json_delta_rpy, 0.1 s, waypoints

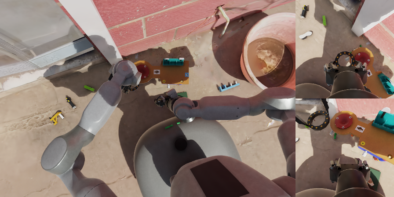R 358 12 94, 33 21 -92, 24 -96 -13, 66. L 467 141 177, 0 1 -100, 69 -72 0, 83. Camera 312 99 1142, 5 -2 -100, -32 -95 0

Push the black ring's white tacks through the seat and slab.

{"right": {"position": {"x": -1.0, "y": -0.2, "z": -0.5}, "rotation": {"roll": -0.1, "pitch": -0.1, "yaw": 0.0}, "grip": 0.69}, "left": {"position": {"x": 12.8, "y": -20.0, "z": 4.0}, "rotation": {"roll": -0.3, "pitch": -0.2, "yaw": 3.3}, "grip": 0.43}}
